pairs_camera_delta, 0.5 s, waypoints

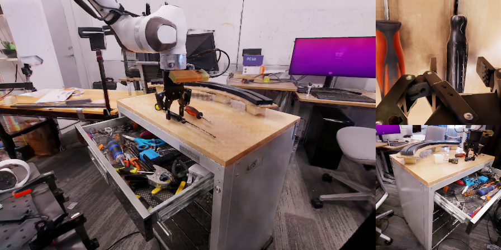R -49 -35 692, 0 92 40, -80 24 -55, 52. Camera 263, 0 -91 -40

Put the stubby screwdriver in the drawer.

position x=-1 y=-2 z=+0 rotation rx=+0.1 ry=-0.4 rz=-0.2 grip=-1
